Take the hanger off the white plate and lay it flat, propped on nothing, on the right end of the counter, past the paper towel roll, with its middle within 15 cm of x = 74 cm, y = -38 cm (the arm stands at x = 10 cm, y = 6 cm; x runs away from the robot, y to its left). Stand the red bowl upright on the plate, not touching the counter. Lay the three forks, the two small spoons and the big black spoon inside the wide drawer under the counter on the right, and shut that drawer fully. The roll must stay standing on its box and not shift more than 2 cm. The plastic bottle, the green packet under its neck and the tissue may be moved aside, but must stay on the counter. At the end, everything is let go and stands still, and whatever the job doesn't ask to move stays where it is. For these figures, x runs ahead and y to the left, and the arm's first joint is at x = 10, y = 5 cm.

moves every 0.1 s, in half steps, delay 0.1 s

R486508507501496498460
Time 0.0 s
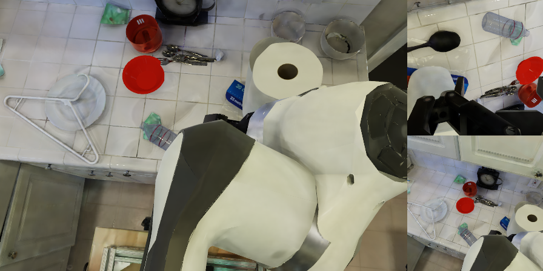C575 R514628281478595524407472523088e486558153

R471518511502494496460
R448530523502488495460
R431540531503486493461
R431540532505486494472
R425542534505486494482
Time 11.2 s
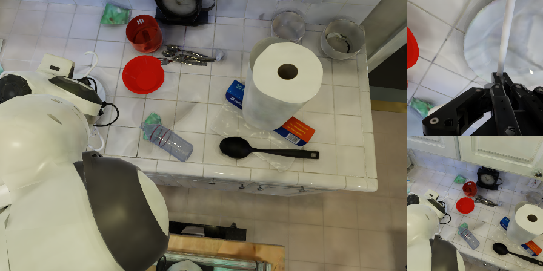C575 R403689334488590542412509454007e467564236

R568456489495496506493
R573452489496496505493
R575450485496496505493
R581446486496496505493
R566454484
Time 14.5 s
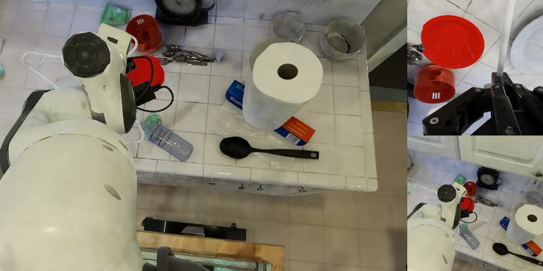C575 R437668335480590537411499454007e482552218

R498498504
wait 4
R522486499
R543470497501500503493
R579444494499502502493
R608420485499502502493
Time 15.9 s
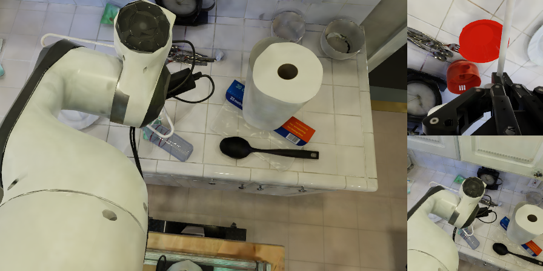C575 R466648335478590537410496457007e480549202

R625400455
R614418461499502502493
R600432468498502504493
R587444473498502504493
R560460479
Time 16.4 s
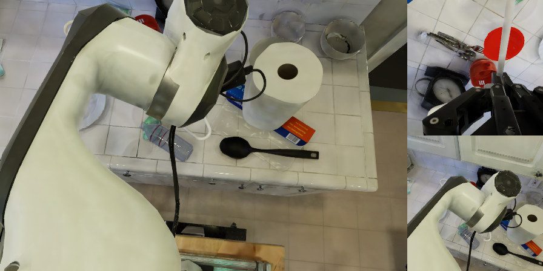C575 R487633329479590538409496459007e479548192

R564464480497502501493
R570466481497502501493
R584462479497504501493
R573468480
R577470480497502501493
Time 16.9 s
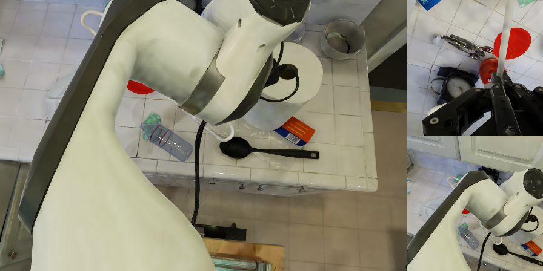C575 R500627328478590538408493462007e480548191

R579472481496502500493
R590472481496504500493
R575478483
R580484488496504500493
R584488489496504500493
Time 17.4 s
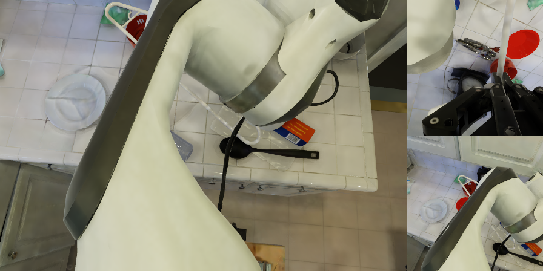C575 R514622325478590539407492465007e482548191

R594490490495504502493
R578492491495502502493
R582494493495504502493
R587496493495504502493
R595496492493506501493
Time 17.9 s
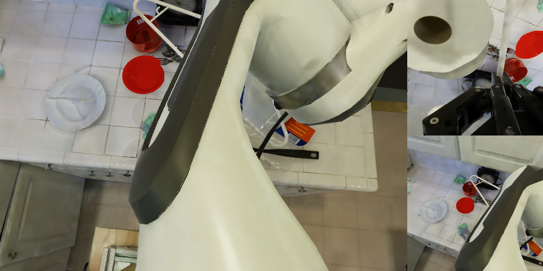C575 R527620324478589539406490469007e486548194

R580498492493504501493
R582502493495504502493
R586504495495504502493
R595504494495506502493
R579504494495504502493
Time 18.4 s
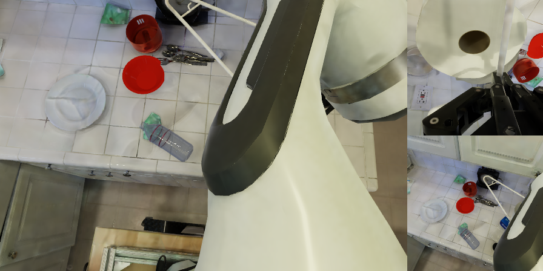C575 R544620323478590539404488474007e491549199

R583506496495504502493
R586508495494506504493
R595508494494506504493
R580508497495504502493
R582508497495504502493
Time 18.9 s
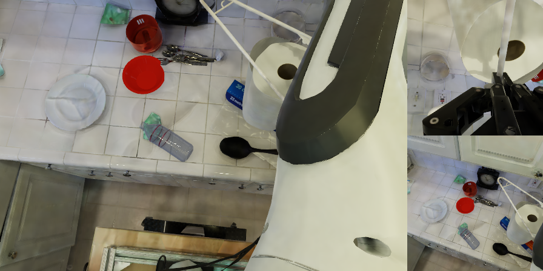C575 R560621322479590538403486479007e497550205

R586508499494506504493
R593508498494508504493
R580506497496506505493
R582506497496506505493
R586506499496506505493
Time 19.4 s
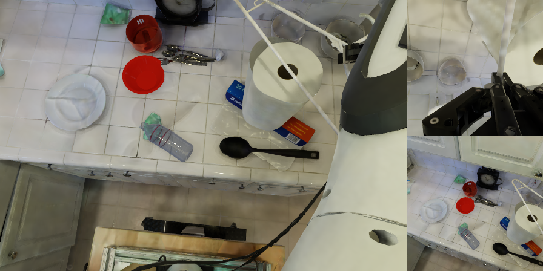C575 R573623322479590538403484484007e504553211

R594506501498506505493
R578504502498506505493
R580508503498506505493
R583508506499506506493
R592508506499506508493
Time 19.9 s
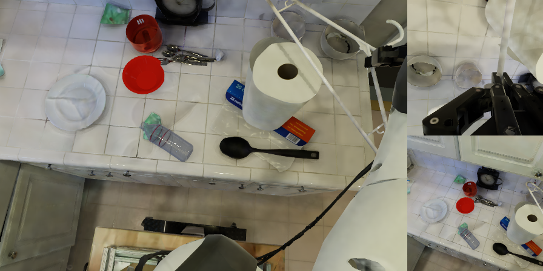C575 R588625321480591537402482490007e512557217

R577506504499506506493
R580516507498504505493
R581524510498504504493
R587528511498504504493
R572524510
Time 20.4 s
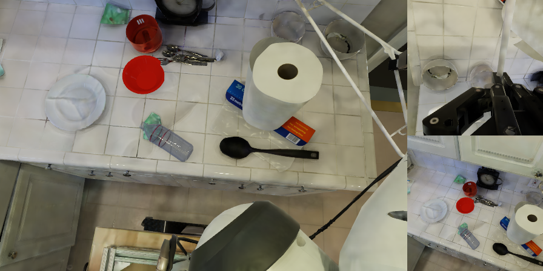C575 R605628321480591536402480495007e522564224

R569536511
R568546515500502500493
R570556516
R557546515
R549554518501498498493
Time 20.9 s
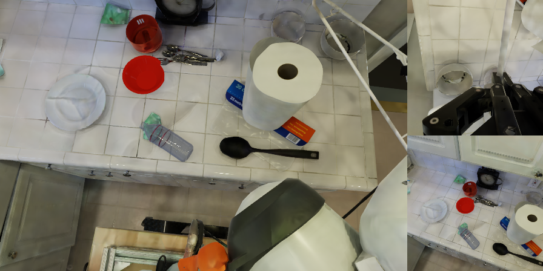C575 R616638322480591536402480497007e531573230

R543564521500496496493
R541574525501496494493
R536560523501498492493
R527568523502496490493
R519572526502494490493
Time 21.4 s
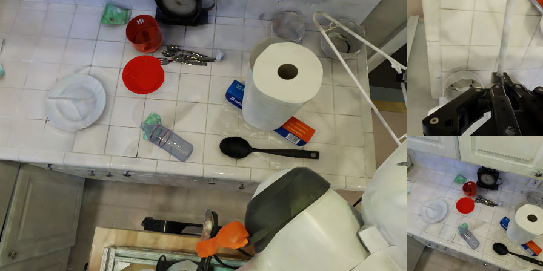C575 R622649324481592534402481495007e536580233

R511580529502492490493
R504568526502494490493
R499572526502494490493
R494576524502492490493
R492584523502490490493
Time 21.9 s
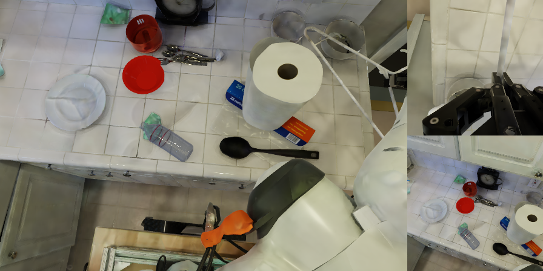C575 R624665329484593534401487491007e537585237

R492570518502492490493
R492574518502492490493
R491576520502492490493
R488584521500492489493
R490570517500494489493
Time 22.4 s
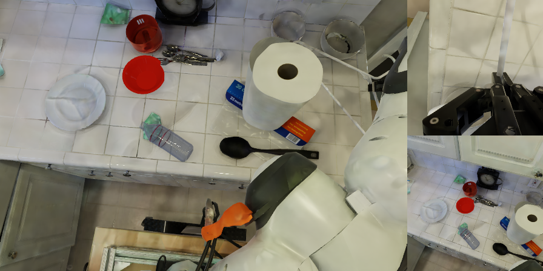C575 R622680332487593533401492485007e538590240

R492574518501494492493
R493576516501494492493
R494584517501494492493
R497570516501494492493
R497572516501496494493
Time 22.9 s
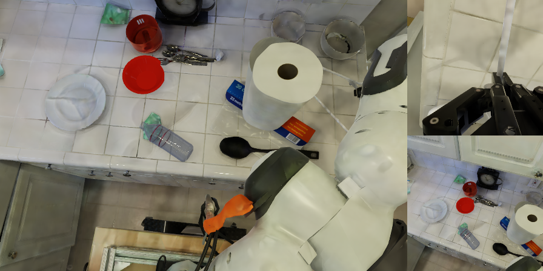C575 R621695335489594532402495481007e539595244

R499566517502498495493
R503560519
R504554520
R506542520
R507534519
